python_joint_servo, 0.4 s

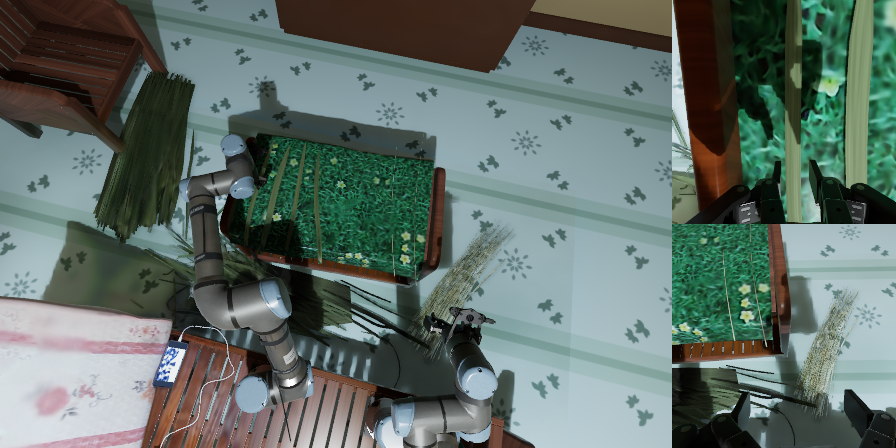R joints -72 -54 -112 -78 83 16, 372 -293 625, 46 1 -89, 1 -100 -1, 88. L joints -62 -125 -58 -87 90 26, 716 467 430, 0 0 -100, 2 -100 0, 30. Camera 238 12 1696, 30 8 -95, 24 -97 0
right.servo_j([-1.250, -0.937, -1.947, -1.367, 1.441, 0.283])
right.gripper.move(0.088)
left.servo_j([-1.089, -2.190, -1.008, -1.514, 1.576, 0.456])
left.gripper.move(0.030)

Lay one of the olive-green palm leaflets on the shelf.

left.servo_j([-1.088, -2.196, -1.037, -1.480, 1.575, 0.455])
